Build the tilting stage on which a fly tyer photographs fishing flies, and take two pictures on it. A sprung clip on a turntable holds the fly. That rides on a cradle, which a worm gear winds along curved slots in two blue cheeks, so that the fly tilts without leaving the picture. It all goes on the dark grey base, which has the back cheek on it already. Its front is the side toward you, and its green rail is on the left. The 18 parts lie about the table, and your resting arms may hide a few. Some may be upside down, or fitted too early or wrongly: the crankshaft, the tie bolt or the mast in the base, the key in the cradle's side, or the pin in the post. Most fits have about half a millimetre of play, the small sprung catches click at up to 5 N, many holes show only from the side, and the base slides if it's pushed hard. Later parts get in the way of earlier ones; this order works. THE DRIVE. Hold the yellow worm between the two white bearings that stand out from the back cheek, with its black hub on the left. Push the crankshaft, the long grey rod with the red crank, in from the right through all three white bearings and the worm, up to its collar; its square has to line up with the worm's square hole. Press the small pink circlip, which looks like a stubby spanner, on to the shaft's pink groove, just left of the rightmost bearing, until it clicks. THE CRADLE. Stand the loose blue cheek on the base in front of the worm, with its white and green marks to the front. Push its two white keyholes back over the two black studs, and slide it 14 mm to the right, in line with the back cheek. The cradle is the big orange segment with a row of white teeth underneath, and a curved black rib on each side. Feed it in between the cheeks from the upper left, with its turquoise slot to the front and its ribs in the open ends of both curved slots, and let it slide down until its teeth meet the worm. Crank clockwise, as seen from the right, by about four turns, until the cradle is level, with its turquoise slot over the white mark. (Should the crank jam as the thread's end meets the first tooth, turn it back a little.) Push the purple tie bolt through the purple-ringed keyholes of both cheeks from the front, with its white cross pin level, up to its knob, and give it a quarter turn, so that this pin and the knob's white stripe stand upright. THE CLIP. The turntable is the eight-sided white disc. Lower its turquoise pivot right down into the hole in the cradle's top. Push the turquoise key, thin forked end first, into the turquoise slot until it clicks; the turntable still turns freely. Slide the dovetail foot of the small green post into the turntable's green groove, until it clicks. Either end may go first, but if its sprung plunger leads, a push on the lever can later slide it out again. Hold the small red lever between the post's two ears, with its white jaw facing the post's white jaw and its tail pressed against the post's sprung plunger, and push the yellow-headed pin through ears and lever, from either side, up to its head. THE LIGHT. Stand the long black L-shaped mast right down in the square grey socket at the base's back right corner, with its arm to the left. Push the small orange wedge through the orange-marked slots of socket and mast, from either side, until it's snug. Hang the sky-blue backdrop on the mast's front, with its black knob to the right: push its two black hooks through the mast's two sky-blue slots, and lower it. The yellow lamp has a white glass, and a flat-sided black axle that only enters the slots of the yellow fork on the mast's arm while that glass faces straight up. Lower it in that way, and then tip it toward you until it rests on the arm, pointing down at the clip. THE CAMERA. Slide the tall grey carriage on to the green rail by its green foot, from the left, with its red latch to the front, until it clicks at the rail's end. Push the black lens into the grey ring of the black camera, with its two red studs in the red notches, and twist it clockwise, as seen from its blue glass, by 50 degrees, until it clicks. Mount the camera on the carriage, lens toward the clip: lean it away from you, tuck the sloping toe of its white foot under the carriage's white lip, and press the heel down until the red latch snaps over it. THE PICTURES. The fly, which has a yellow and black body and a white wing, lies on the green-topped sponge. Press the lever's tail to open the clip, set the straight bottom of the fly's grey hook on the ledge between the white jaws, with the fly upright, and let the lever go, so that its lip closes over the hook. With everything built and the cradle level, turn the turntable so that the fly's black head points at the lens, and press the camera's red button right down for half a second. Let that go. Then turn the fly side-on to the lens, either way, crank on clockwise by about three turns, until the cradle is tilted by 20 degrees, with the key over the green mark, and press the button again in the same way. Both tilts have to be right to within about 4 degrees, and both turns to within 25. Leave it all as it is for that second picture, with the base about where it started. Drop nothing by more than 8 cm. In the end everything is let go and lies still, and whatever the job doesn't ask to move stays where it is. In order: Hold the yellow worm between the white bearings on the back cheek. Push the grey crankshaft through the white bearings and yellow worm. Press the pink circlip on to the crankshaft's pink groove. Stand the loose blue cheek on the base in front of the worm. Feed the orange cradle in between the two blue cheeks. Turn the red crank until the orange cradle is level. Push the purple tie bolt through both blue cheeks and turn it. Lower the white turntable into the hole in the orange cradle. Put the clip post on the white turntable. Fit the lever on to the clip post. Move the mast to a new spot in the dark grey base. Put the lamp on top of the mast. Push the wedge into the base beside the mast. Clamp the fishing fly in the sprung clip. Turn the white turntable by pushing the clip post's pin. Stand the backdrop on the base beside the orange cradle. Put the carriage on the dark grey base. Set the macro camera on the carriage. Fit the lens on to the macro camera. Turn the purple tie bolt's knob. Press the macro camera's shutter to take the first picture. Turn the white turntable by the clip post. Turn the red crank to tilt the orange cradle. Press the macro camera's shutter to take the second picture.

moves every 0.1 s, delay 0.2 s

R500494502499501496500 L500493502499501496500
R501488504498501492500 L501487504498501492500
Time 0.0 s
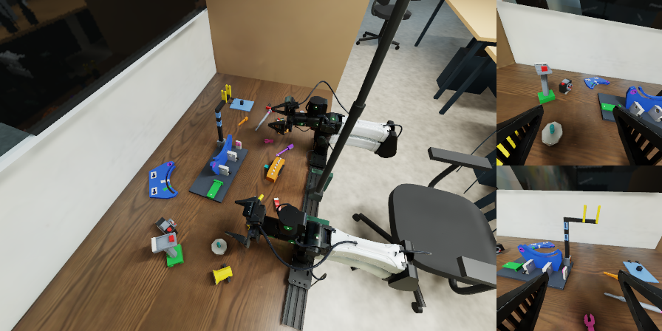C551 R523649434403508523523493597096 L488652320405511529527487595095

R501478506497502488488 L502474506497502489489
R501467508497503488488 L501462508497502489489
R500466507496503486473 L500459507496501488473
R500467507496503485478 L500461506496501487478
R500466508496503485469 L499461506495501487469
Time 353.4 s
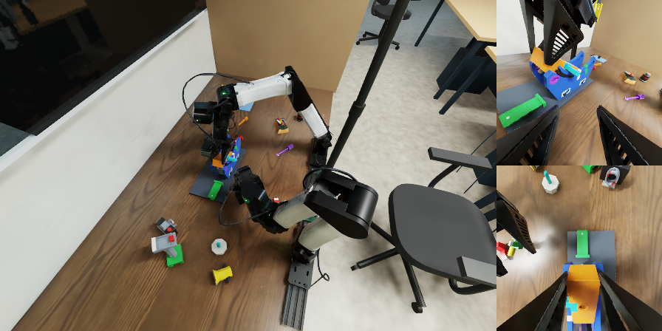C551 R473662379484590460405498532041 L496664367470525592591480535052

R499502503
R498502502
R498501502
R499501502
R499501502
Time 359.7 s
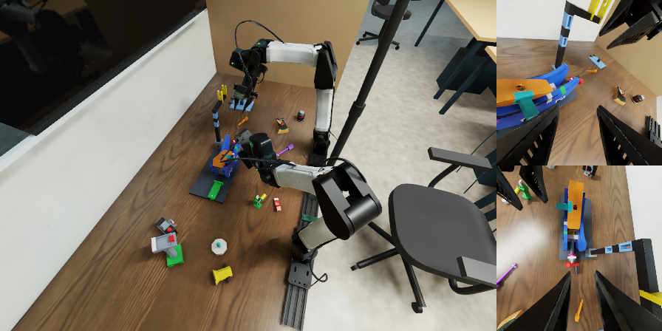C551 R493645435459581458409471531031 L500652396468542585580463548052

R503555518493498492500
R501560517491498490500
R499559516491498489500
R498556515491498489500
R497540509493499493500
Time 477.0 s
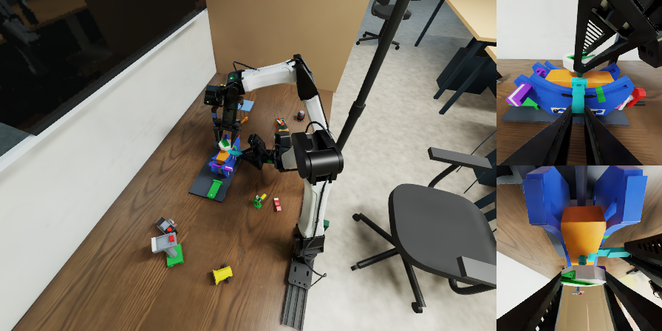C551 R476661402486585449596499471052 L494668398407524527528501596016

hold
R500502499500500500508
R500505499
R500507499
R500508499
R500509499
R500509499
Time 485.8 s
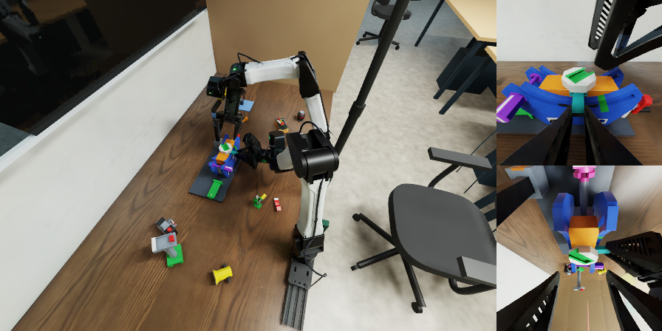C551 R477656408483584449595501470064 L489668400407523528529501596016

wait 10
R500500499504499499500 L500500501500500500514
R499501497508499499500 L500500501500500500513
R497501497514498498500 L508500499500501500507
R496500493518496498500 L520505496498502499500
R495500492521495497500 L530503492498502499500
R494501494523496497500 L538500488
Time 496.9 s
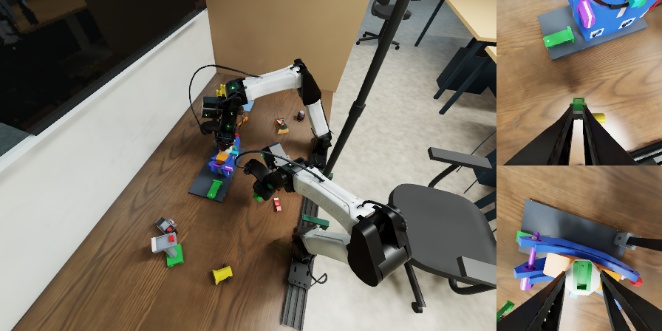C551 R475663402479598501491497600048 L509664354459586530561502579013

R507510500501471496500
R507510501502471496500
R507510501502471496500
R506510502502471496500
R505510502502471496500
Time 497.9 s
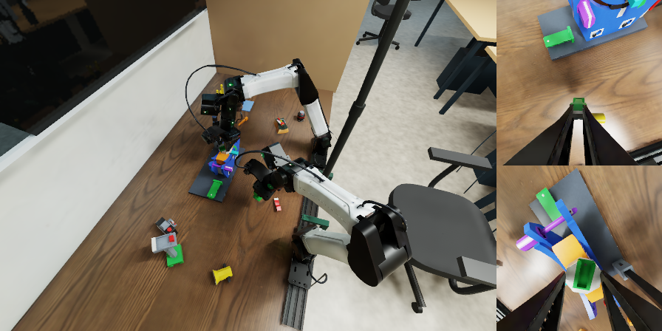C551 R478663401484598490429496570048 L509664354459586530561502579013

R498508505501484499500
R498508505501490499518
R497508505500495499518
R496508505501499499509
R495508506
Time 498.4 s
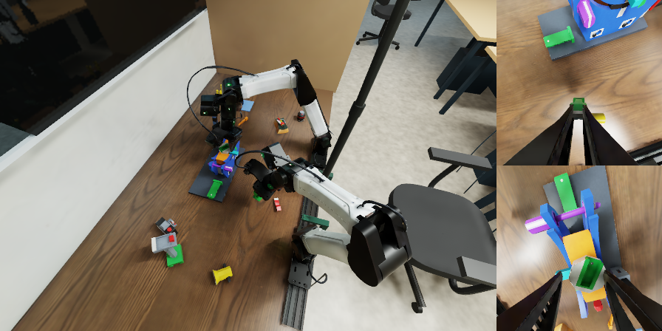C551 R480664401488599488416496554065 L509664354459586530561502579013

R495508507
R495508506
R495502507
R496497508
R495494508
R495491508
R495488508
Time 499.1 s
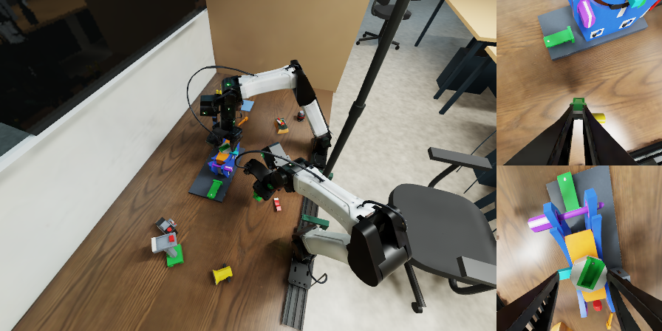C551 R480664401489599488415497553065 L509664354459586530561502579013

R494486508
R492483507500502504500
R491481507500501504500
R490479506500501505500
R488480504500501507500
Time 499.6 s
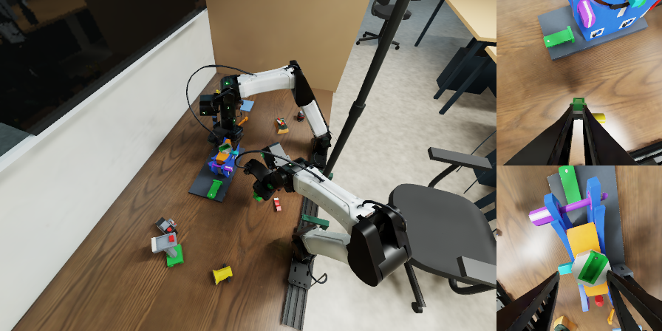C551 R483663403494599490415501553065 L509664354459586529561502579013

R488481503500501508500
R488482503500501507500
R489482503499501507500
R489482503499501507500
R489483503499502507500
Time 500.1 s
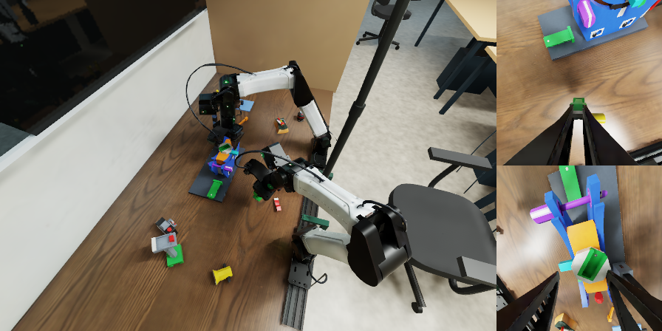C551 R482662403494599490415501553065 L509664354459586529561502579013

R491485502499501506500
R495489501500501504500
R498491500
R499494500
R500494500
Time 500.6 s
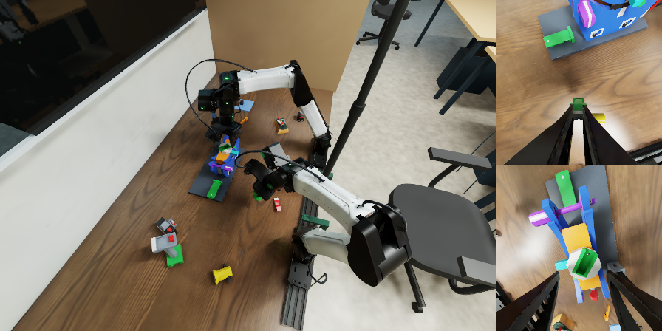C551 R480660404490599490416498554065 L509664354459586529561502579013

R500495500
R500495500
R500495500
R500495500
R500495500
R500497500
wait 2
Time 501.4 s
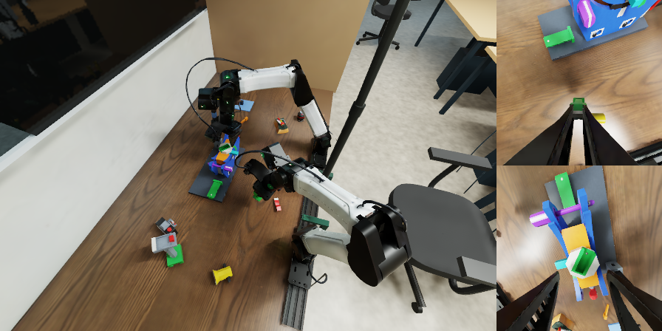C551 R480658404489599490416496554065 L509664354459586529561502579013

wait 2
R501502499500504500500
R501503498500508500500
R501506498500514500500
R503511498499518498500
R504515499499521497500
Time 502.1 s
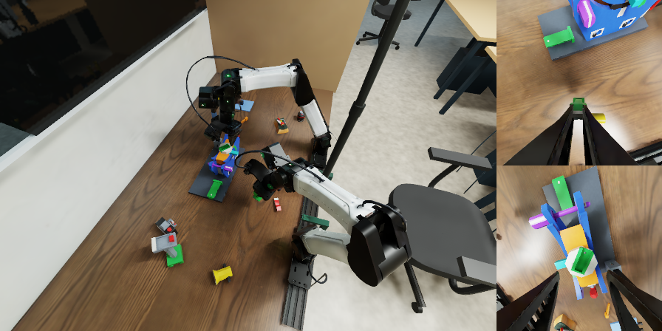C551 R479658404486599490420494560065 L509664354459586529561502579013

R504516498499523497500
R504514497499521497500
R505512496499519497500
R505511494500514497500
R504510494500510498500
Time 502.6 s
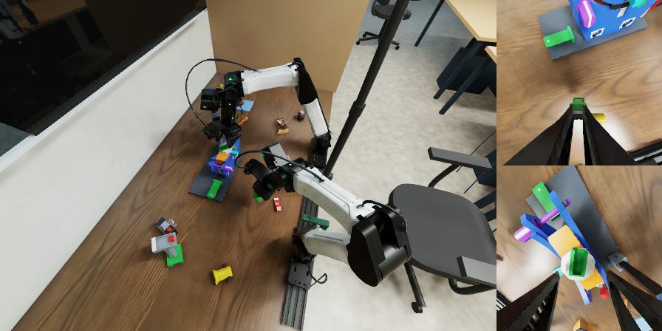C551 R479661405485599493439496579065 L509664354459586529561502579013

R503512493500506498500
R503514494500503498500
R504513494
R504514494
R503515493
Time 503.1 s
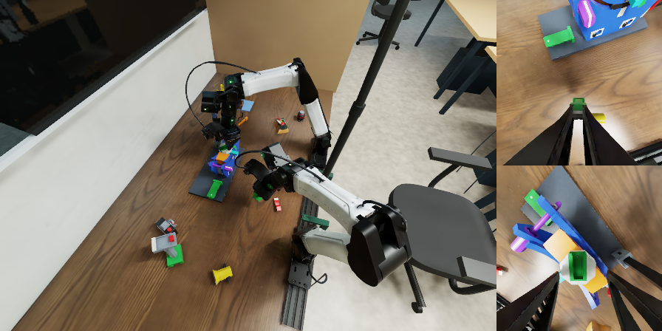C551 R478663404485599494447497585065 L509664354459586529561502579013

R503513493
R504512494501498498496
R504512494501498498500
R504512495501498498500
R504512496501498498500
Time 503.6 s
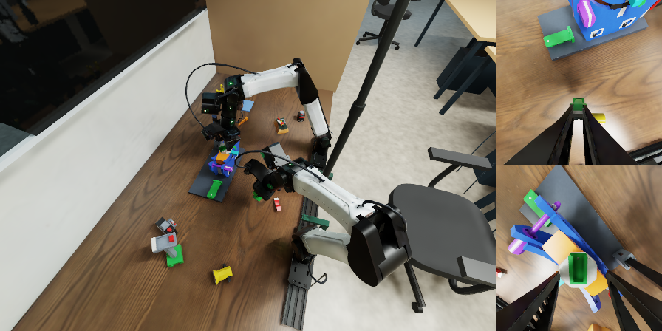C551 R478663404484599493447497585062 L509664354459586529561502579013

R504512495501498497500
R504512496501498497500
R504512496501499497495
R504512496501499497495
R503511497500499497500
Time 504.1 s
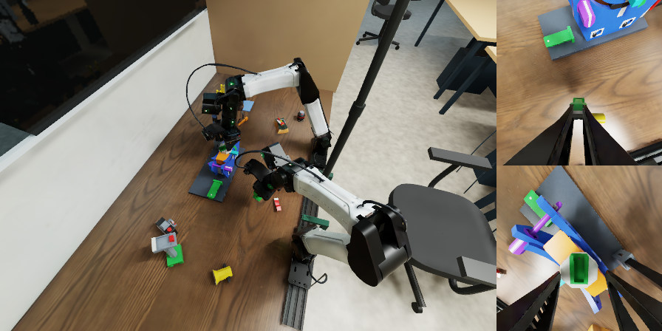C551 R478663403483598494447496585059 L509664354459586529561502579013

R503511499500499497500
R503512499500499496500
R503511498500499496500
R502511498500499496493
R502511499500499496493
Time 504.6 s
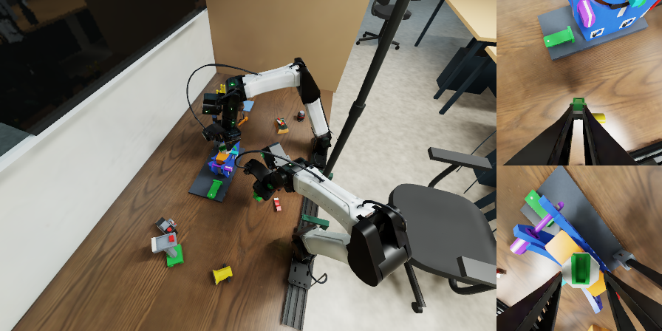C551 R479663403483598494447496584057 L509664354459586529561502579013

R502511500500500497486
R501511501500500497489
R500511503501500497495
R499511505502501497500
R499511505502501498500
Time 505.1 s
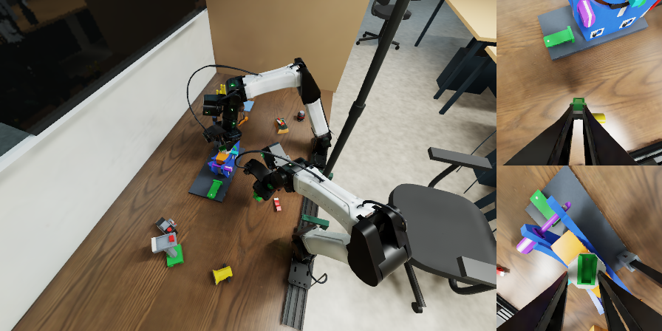C551 R479663401484598492445497584041 L509664354459586529561502579013

R499511505502501498500
R499511505502501497500
R499511505502501497500
R499511505502501498500
R499511505502501498500
R499511505502501497500
R499511505502501497500
R499511505502501498500
R499511505502501498500
R499511505502501497500
R499511505502501497500
R499511505502501498500
R499511505502501498500
R499511505502501497500
R500505504501500499500
R501500502
R501498503501501500519
R501496505501501500519
R501497506501502498530
R499495506500503497521
R496494506500503499509
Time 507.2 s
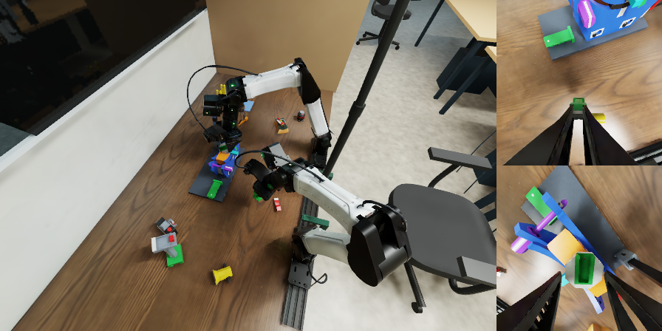C551 R480664402484599495446496584070 L509664354459586529561502579013

R492493505500503502500
R492493504500503503500
R492495504499502503500
R491498503499502503500
R492501502499502502500
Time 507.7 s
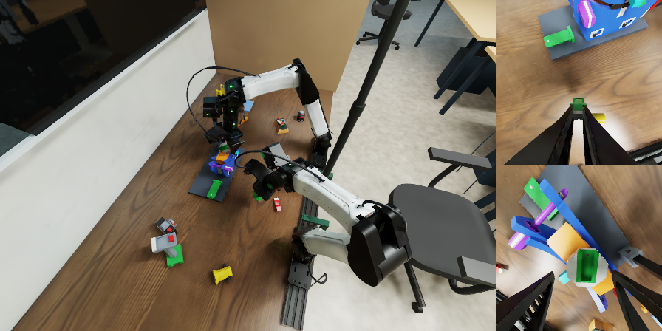C551 R481665402488599495446498584079 L509664354459586529561502579013

R494504503
R495506503
R496505503
R496502503
R496499503
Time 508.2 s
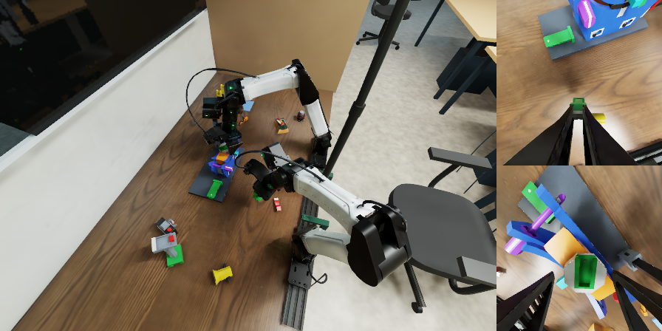C551 R480667402487599495446497584079 L509664354459586529561502579013

R496498503
R496498503
R496498503
R496498503
R496498503
R496497502
R496496501
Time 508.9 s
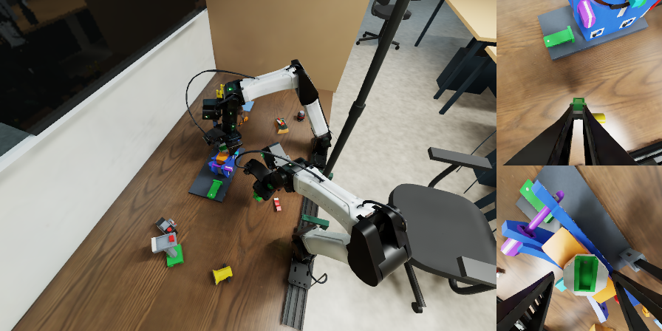C551 R480668402488599495447498585079 L509664354459586529561502579013

R497496501
R497497501
R498498501
R498498501
hold
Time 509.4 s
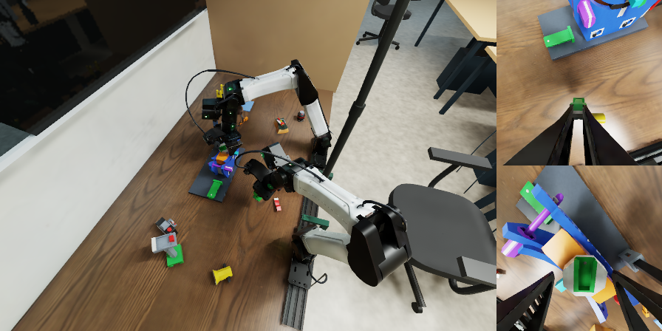C551 R479667402487599495447497585079 L509664354459586529561502579013

hold
hold
R500499502500501500493
R500498503499503501493
R500499502499503501486
R501499501500502500486
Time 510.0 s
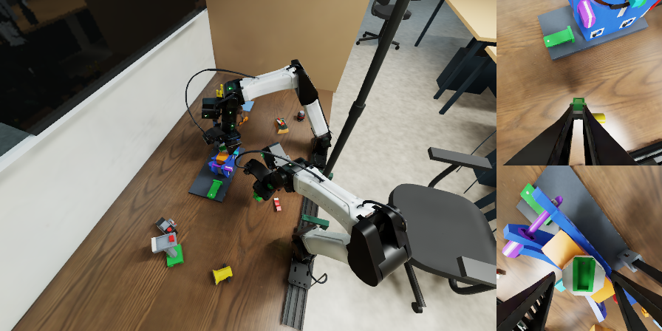C551 R479667403486599495448497585073 L509664354459586529561502579013

R504499500500501499486
R504499500500500499486
R504499500500500499486
R502499501501500500490
R502499501501500500493
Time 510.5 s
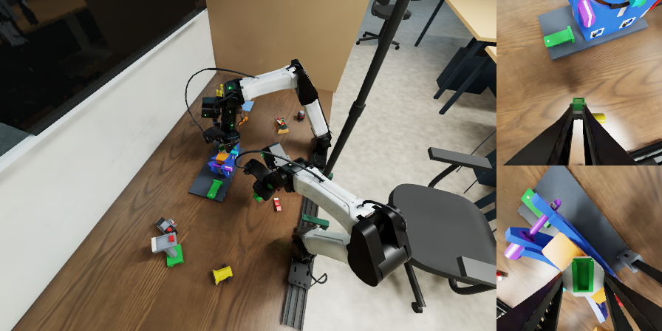C551 R478666402486599493449498586052 L509664354459586529561502579013

R502499501501500500493
R502499501501496500490
R502499501501492500490
R502499501501485500490
R501499501501479500490
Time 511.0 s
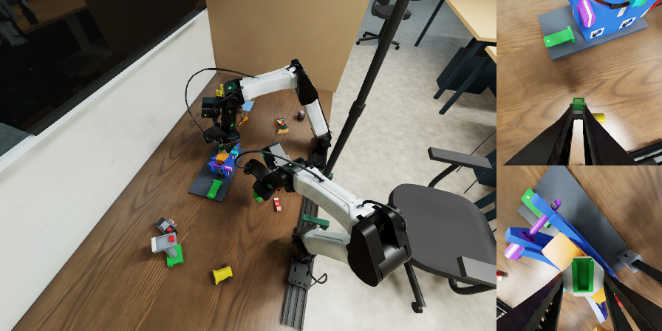C551 R478666402486599493448498585052 L509664354459586529561502579013

R499498501501475501490
R498499500500474501490
R497499500500473501490
R496499500499472501490
R496499500499472501490
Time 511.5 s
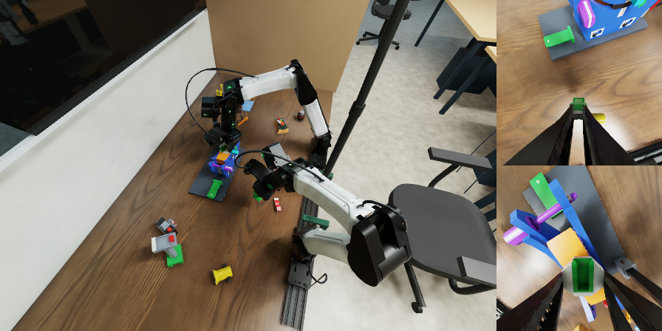C551 R479666403487599493428496569052 L509664354459586529561502579013

R496499500499471501490
R496499500499471501490
R496499500499471501490
R496499500498472502490
R496499500498472502490
